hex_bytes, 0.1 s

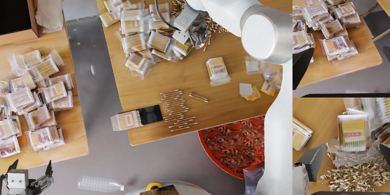R 145 1150 533, -1 100 2, -78 -2 62, 80. L -332 1090 108, 3 60 80, 100 -1 -3, 98. Camera 1265, 0 96 27, 100 0 0

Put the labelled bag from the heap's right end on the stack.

8028197F980B7F27F52DC800800800800800800000
